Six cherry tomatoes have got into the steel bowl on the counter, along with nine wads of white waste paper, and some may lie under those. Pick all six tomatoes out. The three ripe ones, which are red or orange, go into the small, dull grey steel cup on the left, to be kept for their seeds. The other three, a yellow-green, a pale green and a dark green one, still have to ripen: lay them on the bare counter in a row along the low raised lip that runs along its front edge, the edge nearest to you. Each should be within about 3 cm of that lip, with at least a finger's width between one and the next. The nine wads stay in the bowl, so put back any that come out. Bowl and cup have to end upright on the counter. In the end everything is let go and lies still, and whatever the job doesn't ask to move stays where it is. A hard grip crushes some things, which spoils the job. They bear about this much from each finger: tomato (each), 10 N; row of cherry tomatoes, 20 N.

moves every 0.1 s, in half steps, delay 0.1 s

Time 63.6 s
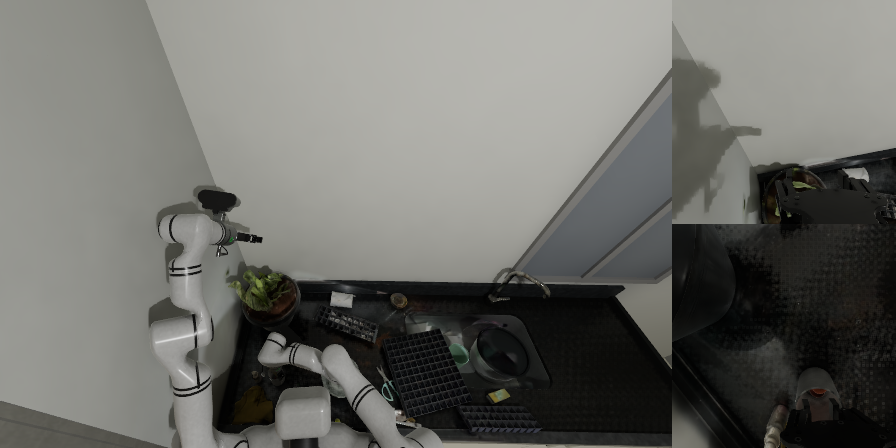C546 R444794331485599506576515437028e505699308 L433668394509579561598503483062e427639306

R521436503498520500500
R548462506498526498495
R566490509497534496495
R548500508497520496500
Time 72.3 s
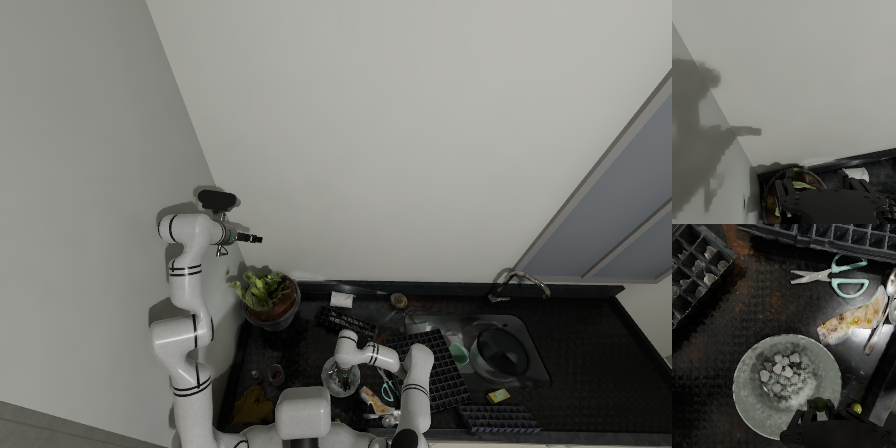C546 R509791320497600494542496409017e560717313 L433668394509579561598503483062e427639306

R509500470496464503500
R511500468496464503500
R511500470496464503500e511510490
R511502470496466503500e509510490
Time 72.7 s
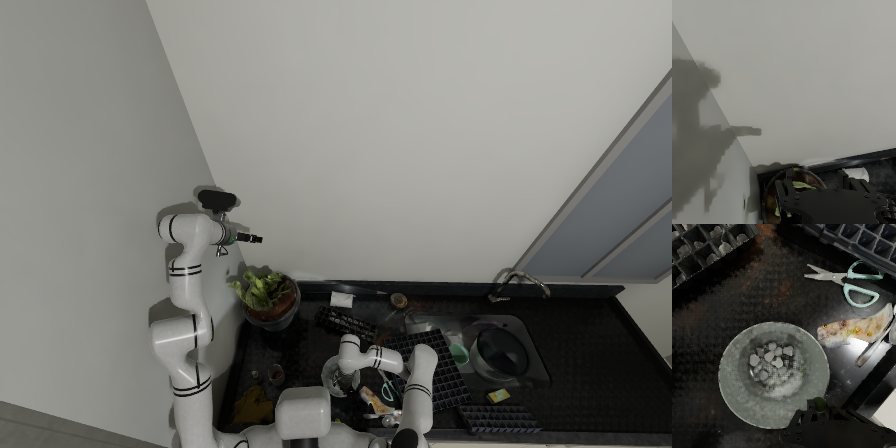C546 R511791315497600491564495424017e563716312 L433668394509579561598503483062e427639306

R509502468496466503500
R509500468496464503500
R509500470496464503500
R509500470496464503500
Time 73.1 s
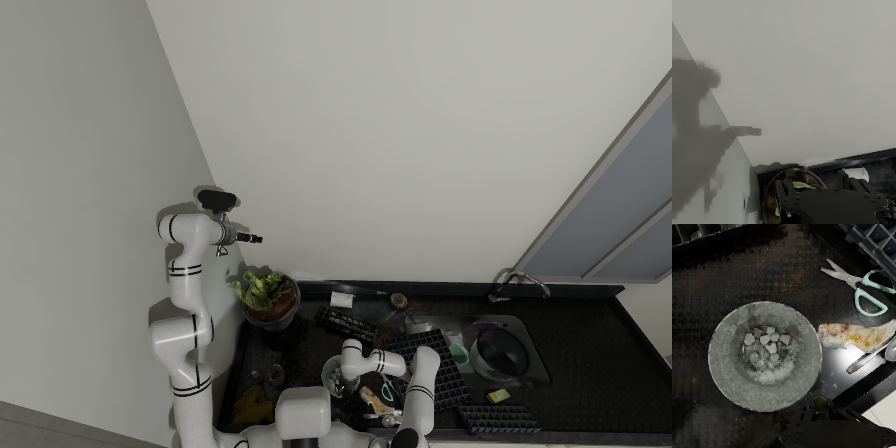C546 R513791309498599489582495443017e565717311 L433668394509579561598503483062e427639306

R505500481496480503500
R505500483496484503500
R507500481498478502500
R507500479498478500500
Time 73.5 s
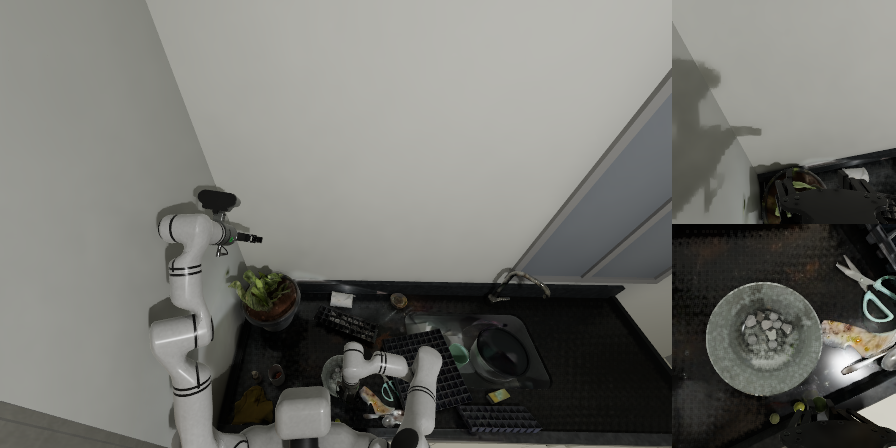C546 R514791305498599487591496458017e566717310 L433668394509579561598503483062e427639306

R504500487498488500500
R502500489498488500500
R504500485498484500500
R503500483498482502500
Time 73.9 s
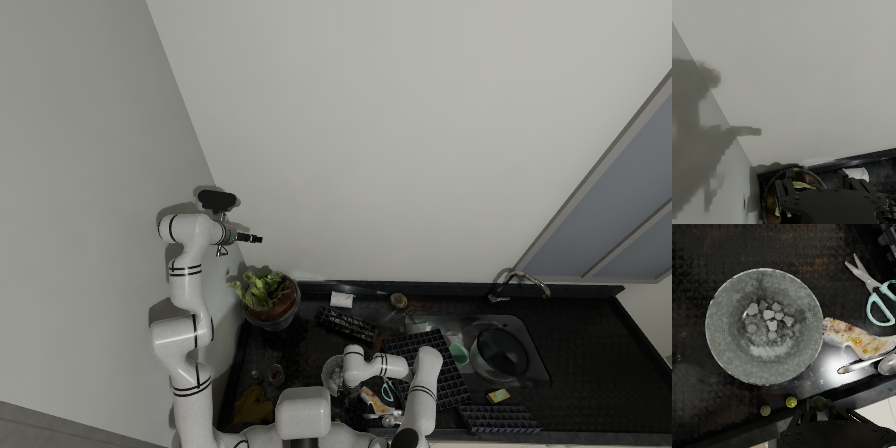C546 R515791303499599485595496468017e567716310 L433668394509579561598503483062e427639306

R504500485498482502500
R504500489498488500500
R503500491e497508496
R501500496e497510496
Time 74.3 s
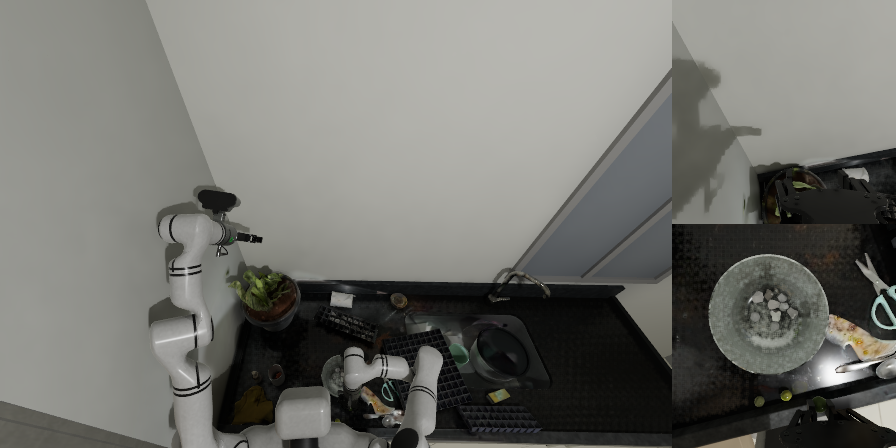C546 R516791301500599485597497477017e567716310 L433668394509579561598503483062e427639306

R497500494
R497500496
hold
hold
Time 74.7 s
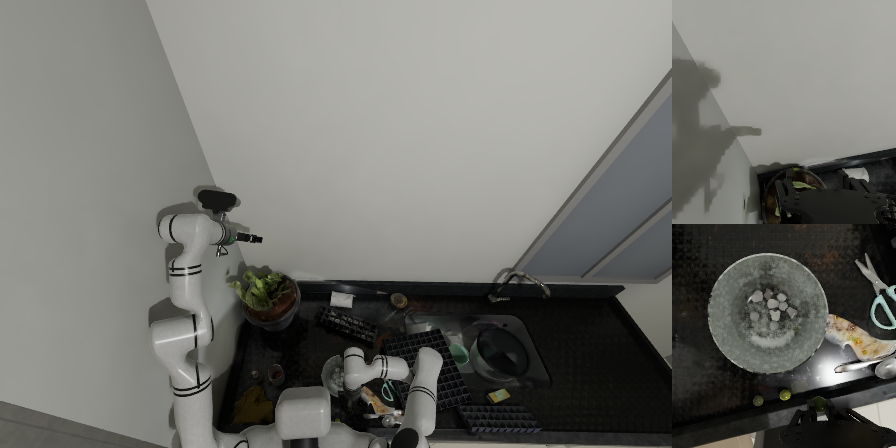C546 R516791300500599485597496478017e567718309 L433668394509579561598503483062e427639306

R502522488
R504544477
R506554473
R502550477
R503542481
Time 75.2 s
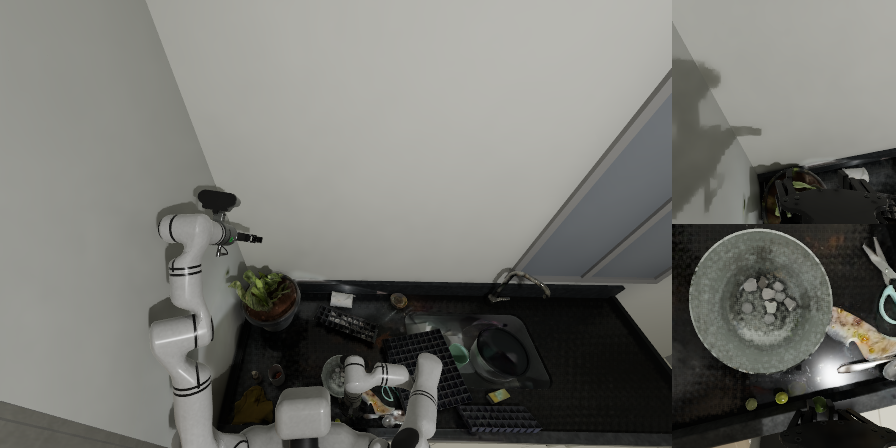C546 R517800297500599485598496478017e568721306 L433668394509579561598503483062e427639306

R502534486
R501528492
R501524496
R502520498
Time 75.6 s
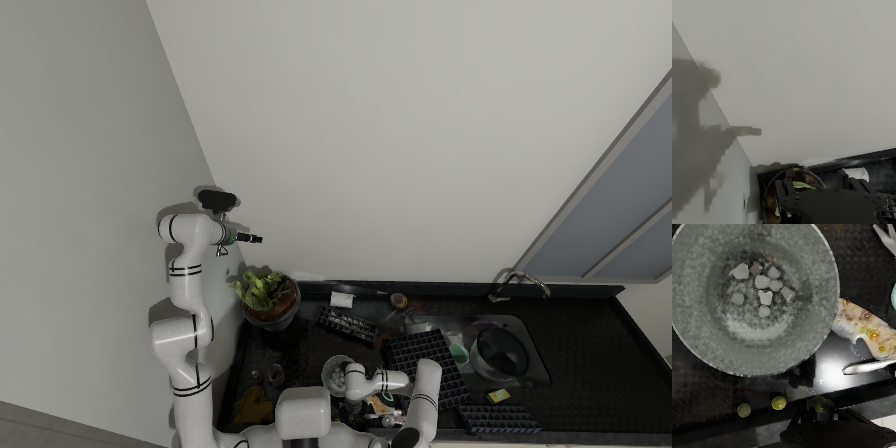C546 R517806294500599485598497478017e569725303 L433668394509579561598503483062e427639306

R500518498
R500516500
R500512500
R500512500
